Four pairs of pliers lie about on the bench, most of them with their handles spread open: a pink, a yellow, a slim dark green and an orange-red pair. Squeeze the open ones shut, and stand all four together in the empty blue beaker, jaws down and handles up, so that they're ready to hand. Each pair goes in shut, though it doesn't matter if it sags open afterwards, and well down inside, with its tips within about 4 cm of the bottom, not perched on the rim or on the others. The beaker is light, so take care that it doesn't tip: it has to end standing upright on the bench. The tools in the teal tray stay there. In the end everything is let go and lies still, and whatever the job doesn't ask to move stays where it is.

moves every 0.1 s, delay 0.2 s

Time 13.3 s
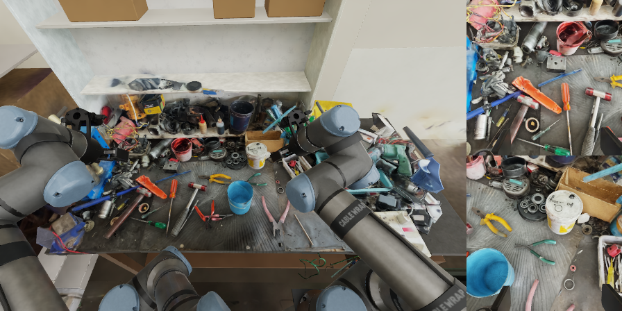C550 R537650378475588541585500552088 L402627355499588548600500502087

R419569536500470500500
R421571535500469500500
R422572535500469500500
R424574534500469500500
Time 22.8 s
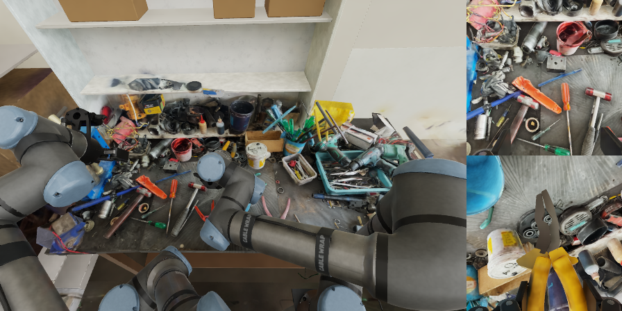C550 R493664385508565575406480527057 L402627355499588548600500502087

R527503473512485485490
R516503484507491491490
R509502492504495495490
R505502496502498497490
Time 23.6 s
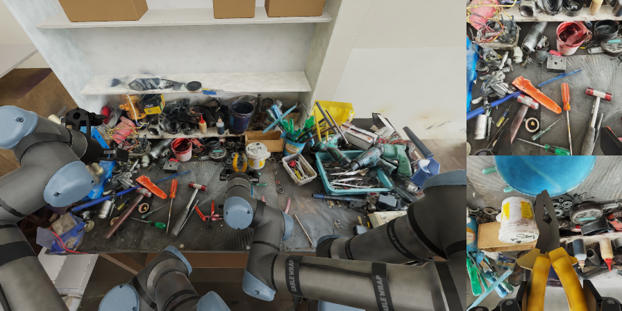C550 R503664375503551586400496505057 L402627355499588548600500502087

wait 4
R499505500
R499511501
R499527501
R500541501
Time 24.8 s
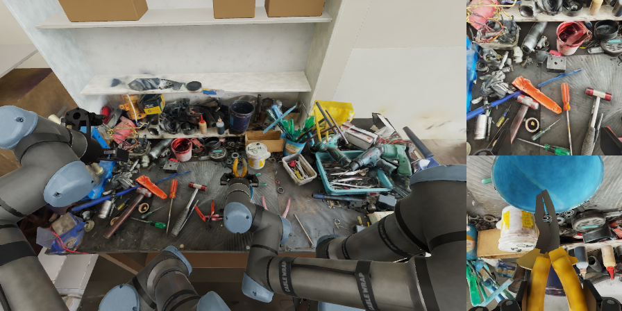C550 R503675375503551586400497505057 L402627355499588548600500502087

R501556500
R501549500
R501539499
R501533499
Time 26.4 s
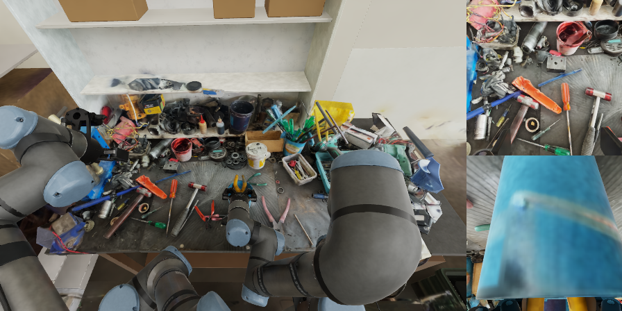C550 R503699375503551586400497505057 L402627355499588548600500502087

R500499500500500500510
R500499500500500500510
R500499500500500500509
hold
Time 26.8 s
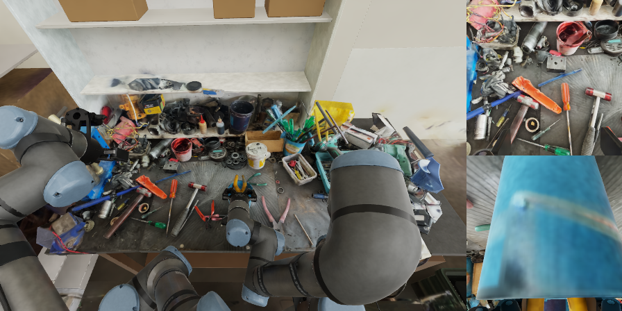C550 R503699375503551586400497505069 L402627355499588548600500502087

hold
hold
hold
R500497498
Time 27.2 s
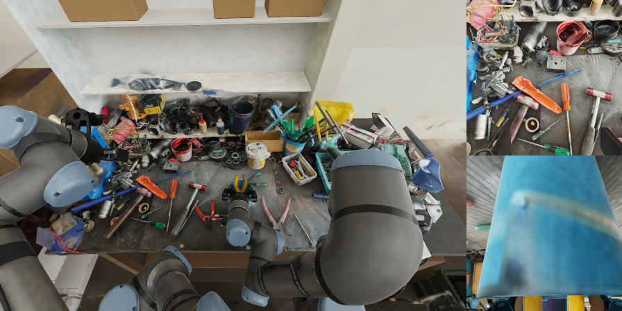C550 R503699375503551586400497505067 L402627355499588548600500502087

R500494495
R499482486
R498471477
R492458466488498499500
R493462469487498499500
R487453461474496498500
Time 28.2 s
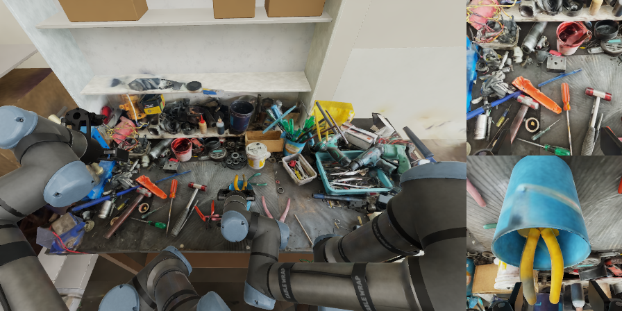C550 R497685363502570571400501502067 L402627355499588548600500502087

R434523495432490493509
R434536501430490493500
R439548504430490493500
R443556505430490493500
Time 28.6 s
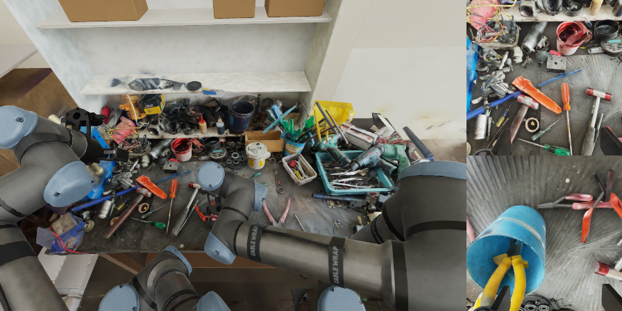C550 R482687360506597525401508491088 L402627355499588548600500502087

R450566503431491494500
R456573500432492494500
R468572496441493495500
R478567492450495495500
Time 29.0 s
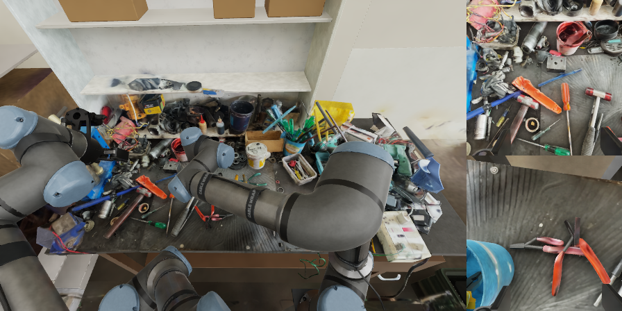C550 R468701360514594469403507478088 L402627355499588548600500502087

R487553491464496497500
R494540492475498498500
R497526494485499499500
R499516496492499499500
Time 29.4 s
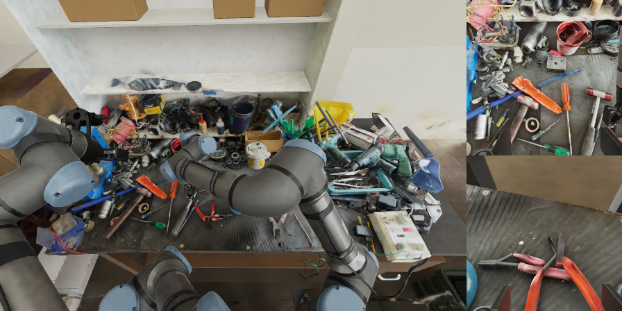C550 R463716358520574436404501472088 L402627355499588548600500502087

R499509498496499499500
R500506499
R500504500
R500503500
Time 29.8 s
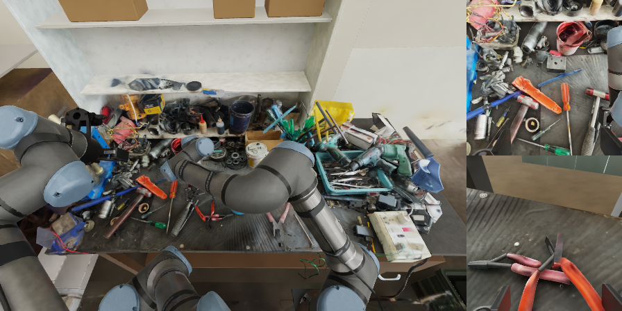C550 R463719357521570431404500471088 L402627355499588548600500502087

R500502500
hold
hold
hold
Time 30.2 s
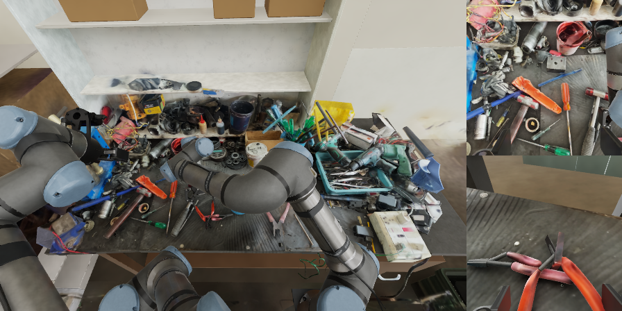C550 R463720357521569431404500471088 L402627355499588548600500502087

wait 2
R501500496500501505500
R501499492499501509500
R502501484498501522500
R503502478496502532500
R503508479497501530500
R503514482498501524500
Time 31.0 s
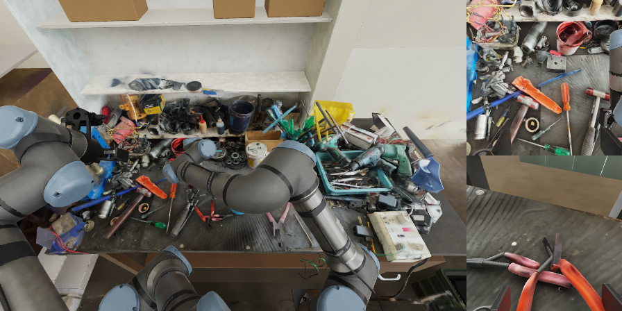C550 R463720355514570430405490471088 L402627355499588548600500502087

R503514488499501516500
R502513493499500509500
R500509500500500505500
R498505507
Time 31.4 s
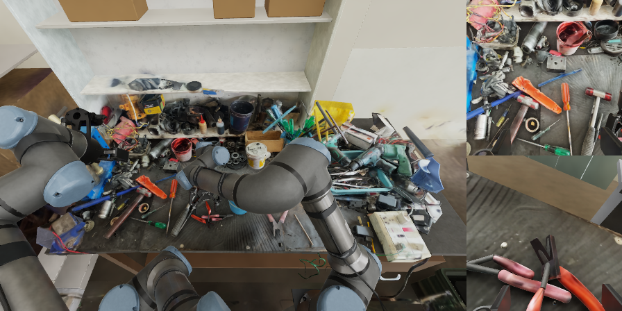C550 R464724351500570428408471472088 L402627355499588548600500502087

R498502508
R498502508
R499500507499500501493
R501500505499500502493
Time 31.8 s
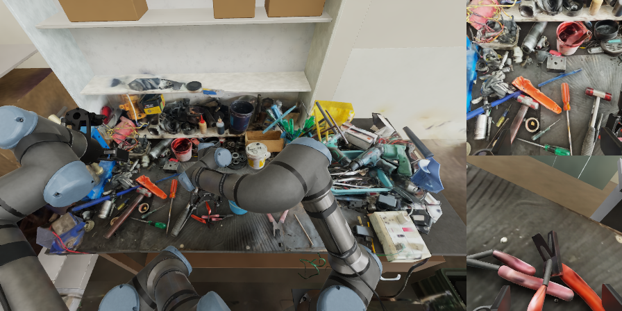C550 R464725352498570428409469472088 L402627355499588548600500502087

R501499504499500502483
R501499504499500503483
R501499503499500503478
R501499503499501503480
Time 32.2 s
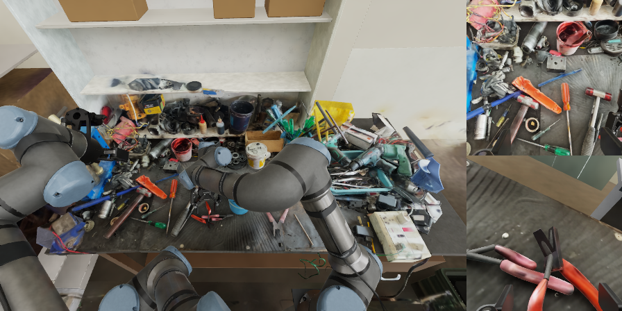C550 R464725353498569428409468472081 L402627355499588548600500502087

R501499503499501502460
R501499502499501502460
R501500502500500501460
R501500501500500501460
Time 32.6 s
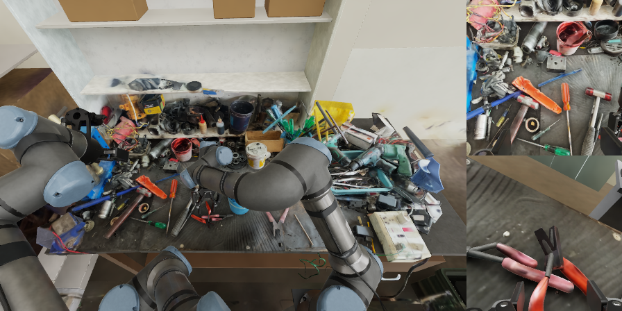C550 R464725354496569427410466473061 L402627355499588548600500502087

R501500501500500501460
R501500500500500500466
R501500500500500500474
R500500500500500500478
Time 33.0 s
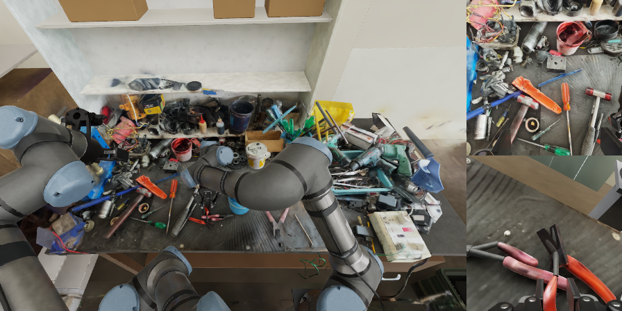C550 R464725354495569427410465473022 L402627355499588548600500502087

R500500500500500500486
R500500500500500500486
R500497500500500500486
R500493500
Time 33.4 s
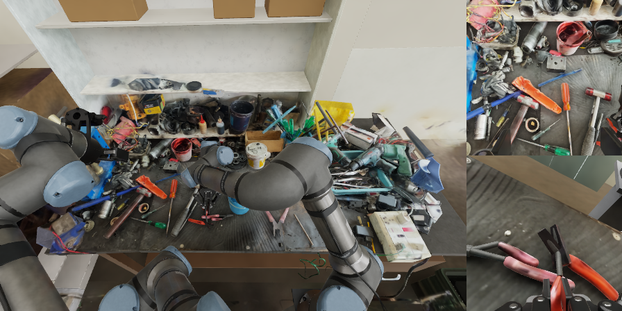C550 R464725354495568427410465473014 L402627355499588548600500502087

R500486500
R500479500
R499477501
R499478502
R499484502
R499489501
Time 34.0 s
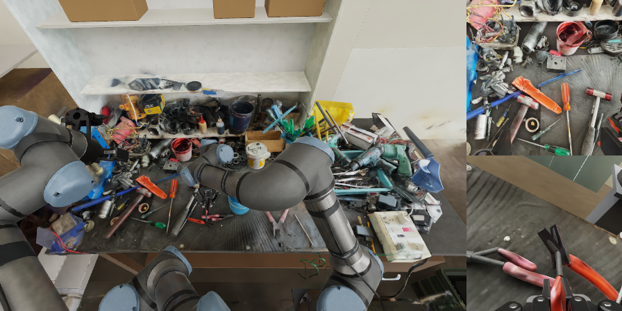C550 R464721354495568427410465473014 L402627355499588548600500502087

R499493501
R499495501
R499496501
R499497501
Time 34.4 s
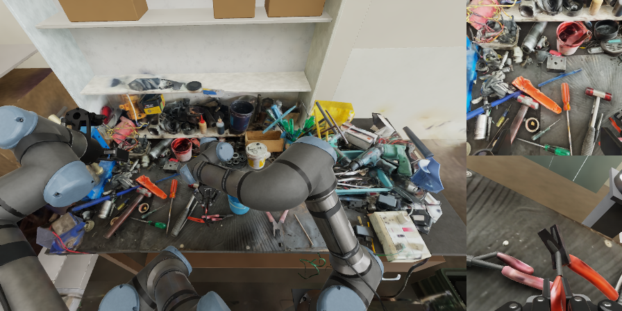C550 R464719354495568427410465473014 L402627355499588548600500502087

R499497501
R499498501
hold
hold
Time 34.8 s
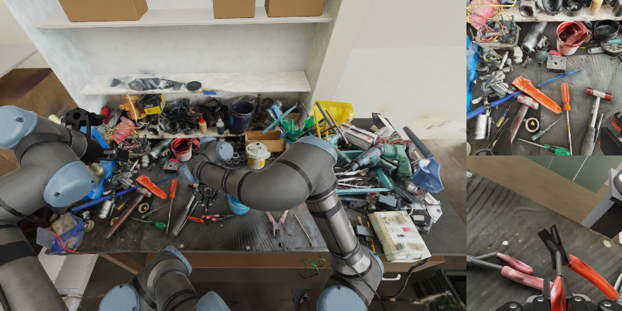C550 R464718354495568427410465473014 L402627355499588548600500502087

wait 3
R504500505
R507500512
R516500527500502500490
R524500541500503500490
R532504554500504500490
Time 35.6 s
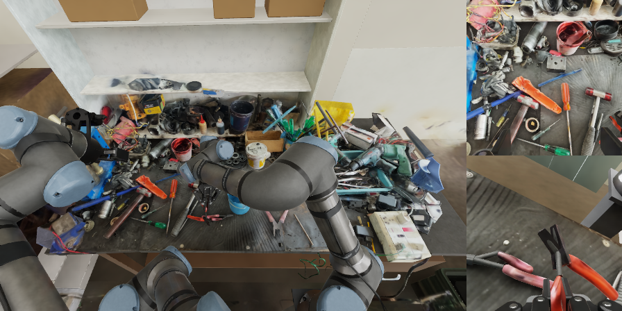C550 R465717356495569427410465473014 L402627355499588548600500502087

R537507562499505500490
R533516556499505500490
R528524546499505499490
R519524531500503499490
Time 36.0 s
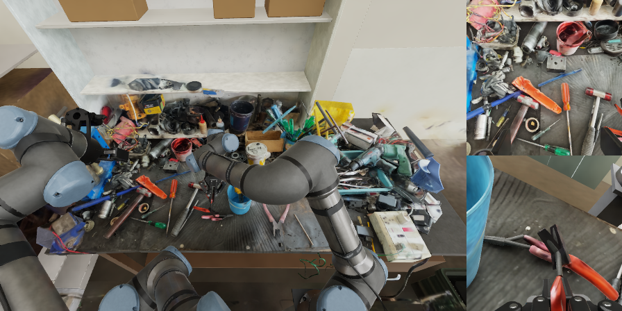C550 R472718369492569428410465476014 L402627355499588548600500502087

R512522518
R507516510
R503511505
R502507502500501500516
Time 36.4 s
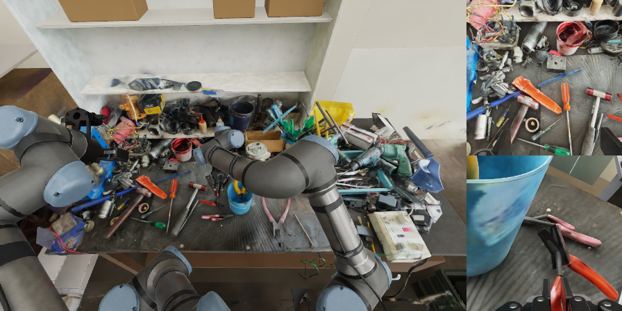C550 R476723376491569428409465478014 L402627355499588548600500502087

R501504501499501500516
R500498500499501500516
R500492499499500500516
R496485496504488493540
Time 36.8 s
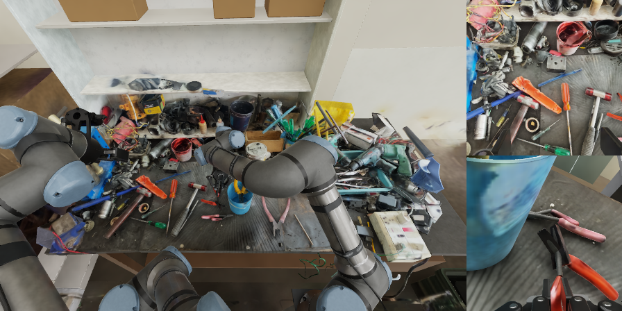C550 R476724377490569428409465479018 L402627355499588548600500502087

R492479494509476487540
R487483492514462480540
R484489490518453474540
R484497491516456476540
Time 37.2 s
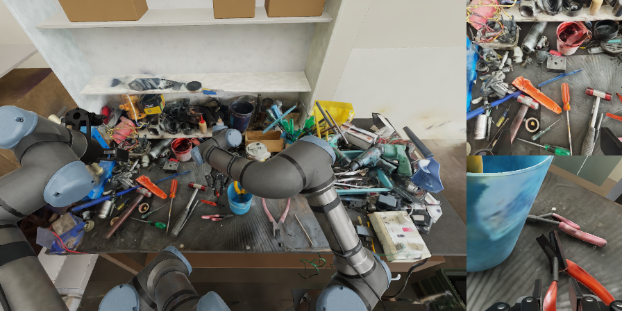C550 R475721376503572430410472467042 L402627355499588548600500502087

R485502492514461479530
R489502495510473485517
R492501497506483491518
R495501498503491495509
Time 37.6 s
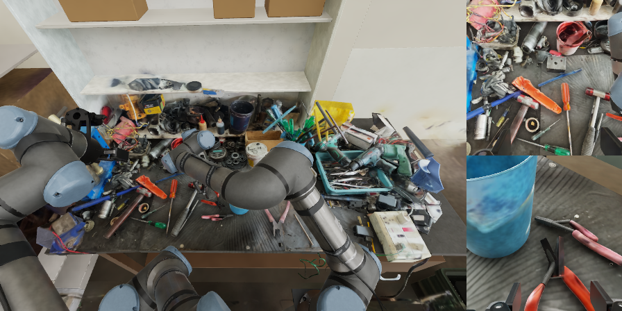C550 R472720374539576448424495435078 L402627355499588548600500502087

R498500499501496498500
hold
hold
hold
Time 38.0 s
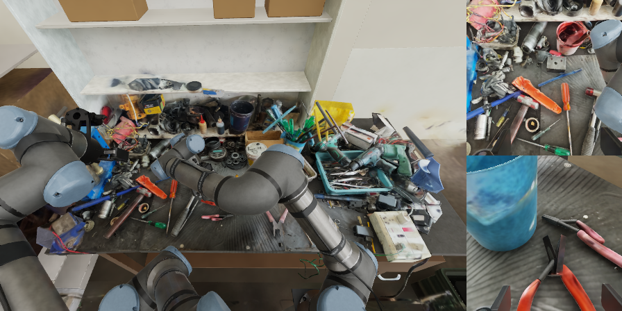C550 R471720374546576453429500430087 L402627355499588548600500502087

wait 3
R502502497
R505503494
R509511490499500499500
R512517486
R510520488
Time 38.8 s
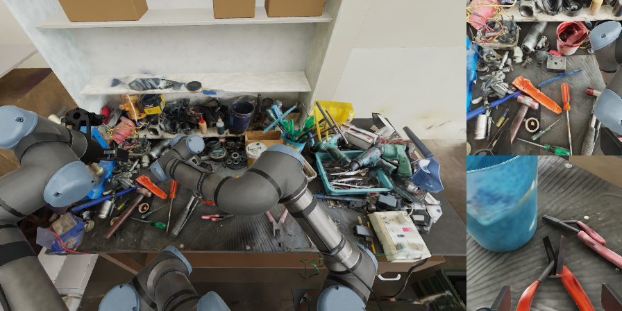C550 R472721373547575453429499429087 L402627355499588548600500502087

R508522491
R505519495
R502515497
R496510504
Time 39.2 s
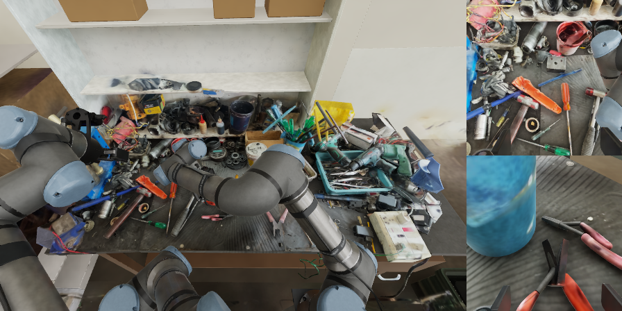C550 R474726370547574453429499429087 L402627355499588548600500502087

R490507510
R489504511
R490501510
R493499508500500499493
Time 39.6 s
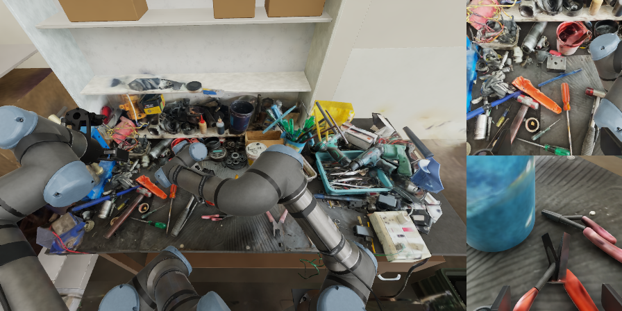C550 R473728371547575453429499429087 L402627355499588548600500502087

R495498506500500499493
R497497504500500499484
R498497503500500500484
R498497502500500500478
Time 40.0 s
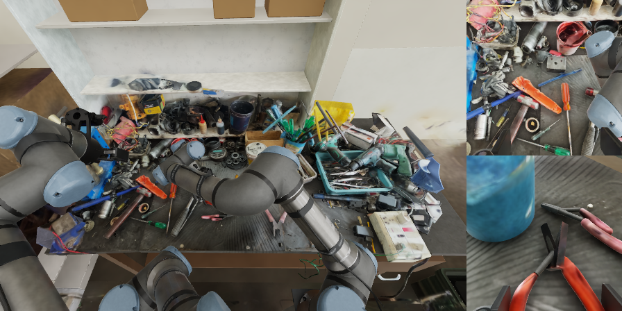C550 R471728373547574453430500429083 L402627355499588548600500502087

R499497502500500500480
R499497502500500500460
R499497501500500500460
R500498501500500500460
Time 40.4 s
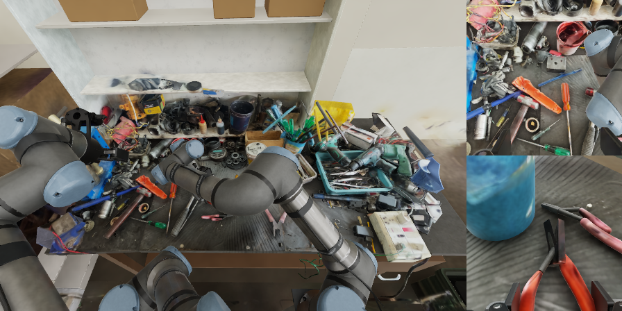C550 R471727373547574453430500429064 L402627355499588548600500502087

R500499501500500500460
R500499501500500500460
R500500501500500500460
R500491500500500500460
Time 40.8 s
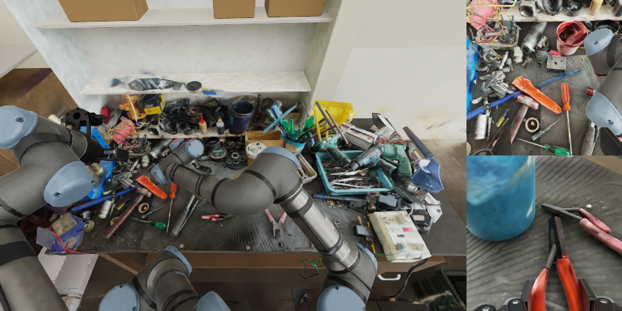C550 R470727373548574453430500429049 L402627355499588548600500502087

R499483500
R497463499
R495444499
R493441498
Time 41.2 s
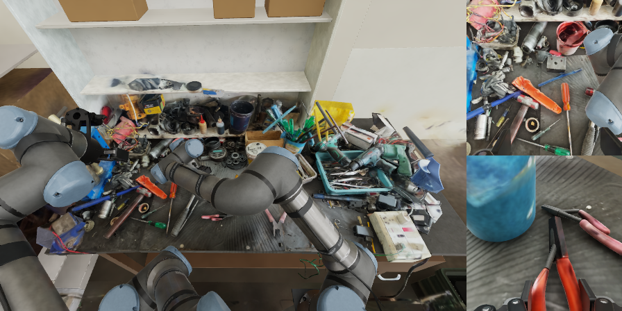C550 R470725373548574452430500429049 L402627355499588548600500502087

R493444498
R495459498
R496473499
R497484499
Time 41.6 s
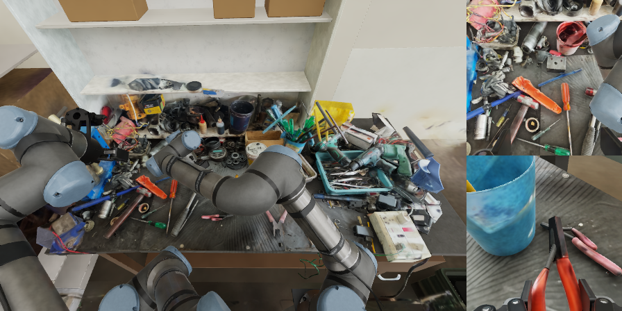C550 R469712373548574453430500429049 L402627355499588548600500502087

R498491499
R499494499
R499496499
R499497500
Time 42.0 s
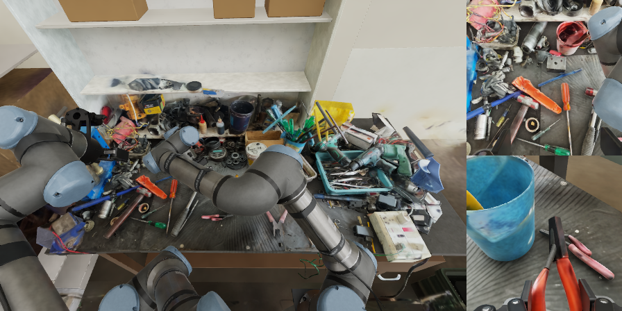C550 R469709373548574453430500429049 L402627355499588548600500502087

hold
hold
hold
hold
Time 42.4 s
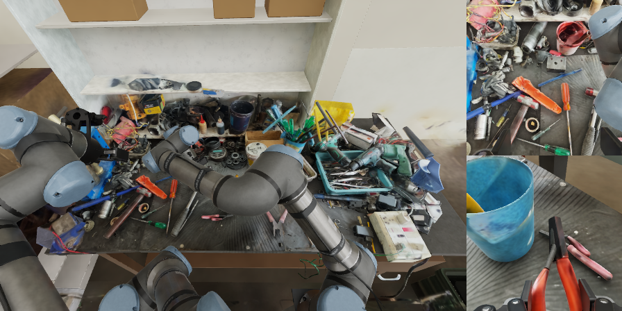C550 R468708373548574453430500429049 L402627355499588548600500502087

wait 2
R500495500504502501490
R500489500508505503490
R502472500519511507490
R504457500529516511490
R512441500540523515490
R519428500549528519490
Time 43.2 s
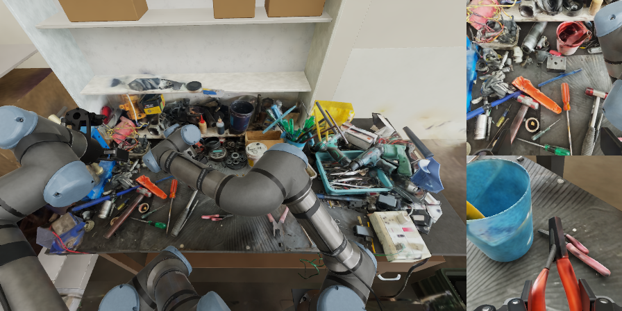C550 R468704373542580458426504433049 L402627355499588548600500502087

R532425498555532522490
R543424497558534523490
R558433495560535524490
R569442493560535525490
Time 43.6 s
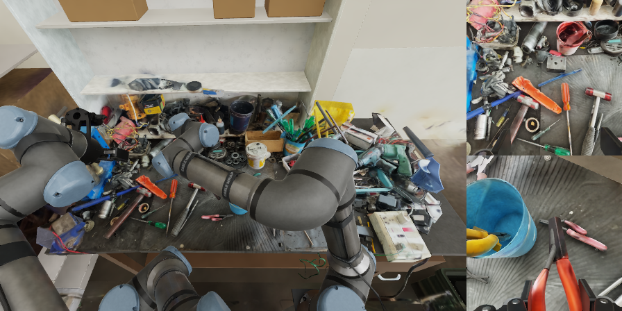C550 R473687373521597488411514456049 L402627355499588548600500502087

R574459492557534524490
R576474492554532523490
R565487493543526519490
R552496494534520515490
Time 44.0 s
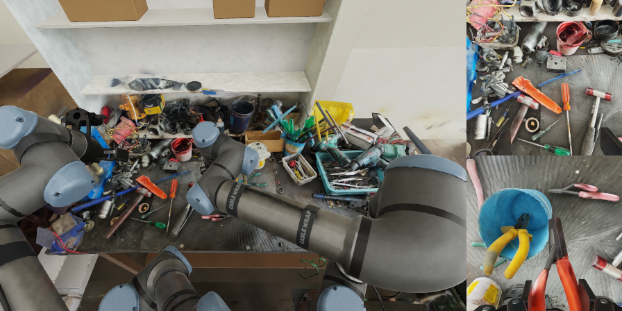C550 R489674372505594533401509489049 L402627355499588548600500502087

R535500496522513510490
R521502498513507506490
R512502499507504503490
R506502500504502501490
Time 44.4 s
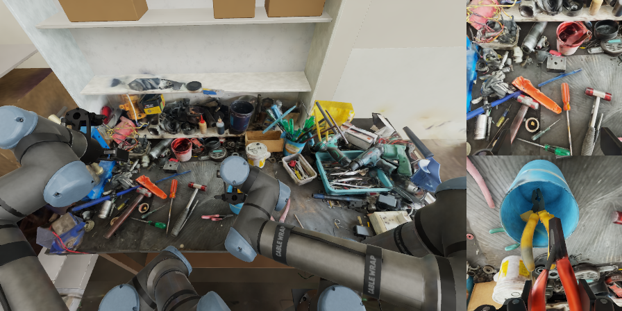C550 R500672371501583556400497506049 L402627355499588548600500502087

R503501500
R502501500
hold
hold
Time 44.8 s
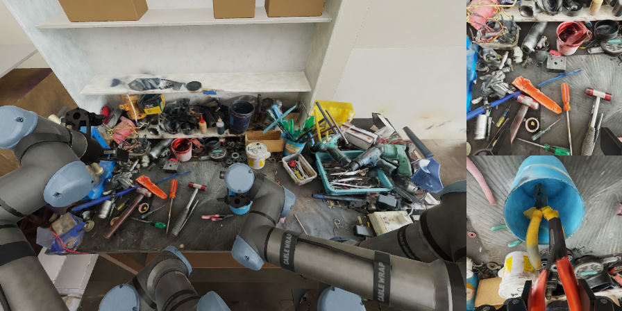C550 R502672371501581559400496507049 L402627355499588548600500502087

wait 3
R499507500
R499514500
R499532500
R500548500
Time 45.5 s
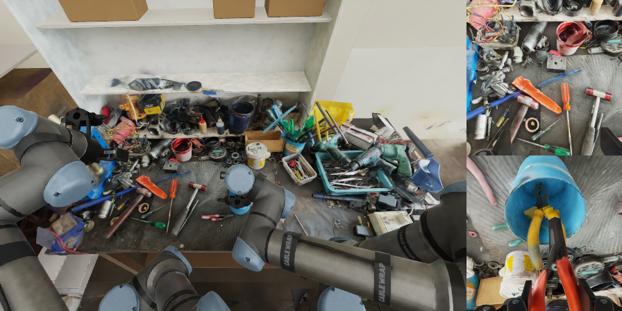C550 R502673371501581559400496507049 L402627355499588548600500502087

R500561500
R500568500
R501565500
R501559500
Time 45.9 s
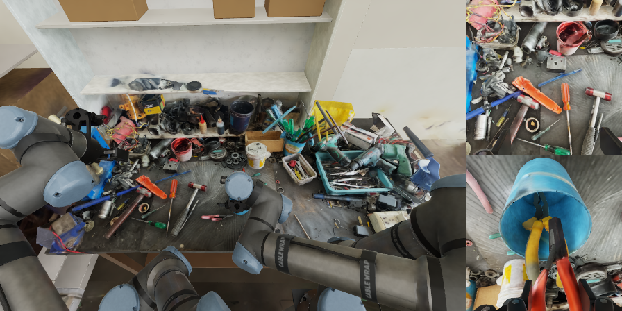C550 R502685371501581559400496507049 L402627355499588548600500502087

R501548500
R501540500
R501530499
R501522499
